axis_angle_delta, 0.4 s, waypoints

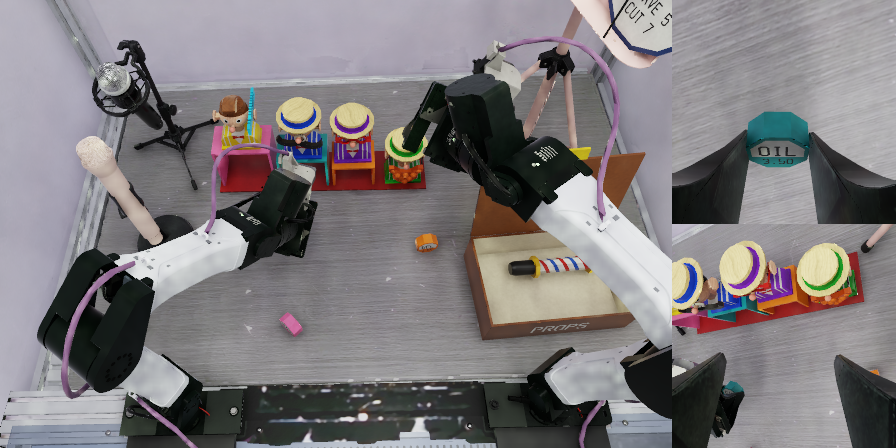R 343 -115 306, 84 16 -51, -10 -89 -44, 77. L 302 126 74, 59 -15 -79, -31 -95 -5, 40. Camera -167 13 957, 49 3 -87, -2 -100 -4

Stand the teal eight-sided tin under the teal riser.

right position: -5.3 -5.3 0.7; rotation: 0.45 0.35 -0.82 14.2; gripper: 7.8
left position: 3.2 -1.5 2.8; rotation: -0.33 -0.90 0.28 17.7; gripper: 0.0
